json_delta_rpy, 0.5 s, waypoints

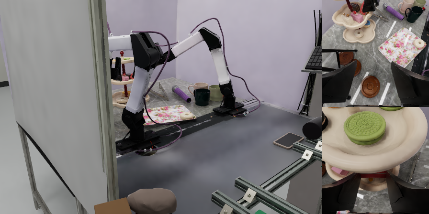R 460 -5 174, 87 32 -38, 32 -94 -5, 62. L 250 270 247, 44 -83 -34, -88 -47 0, 85. Camera -881 879 583, 73 -58 -36, -62 -78 0

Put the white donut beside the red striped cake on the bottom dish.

{"right": {"position": {"x": 2.9, "y": 5.5, "z": 6.8}, "rotation": {"roll": 1.1, "pitch": -2.0, "yaw": 1.1}, "grip": 0.86}, "left": {"position": {"x": 0.1, "y": 0.1, "z": 0.1}, "rotation": {"roll": -0.1, "pitch": -0.1, "yaw": 0.0}, "grip": 0.99}}
